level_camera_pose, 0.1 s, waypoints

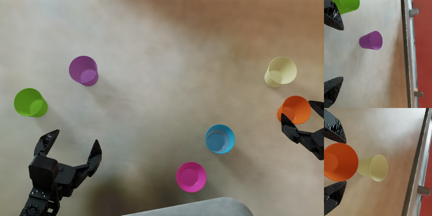R 361 963 190, -32 62 72, 91 0 41, 78. L -207 899 113, 20 56 81, 97 2 -25, 92. Camera 1046, 0 98 19, 100 0 0
R590741297468562572591500541078 L448725278520556581597502475092

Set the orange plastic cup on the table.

R589737297468561572591500541065
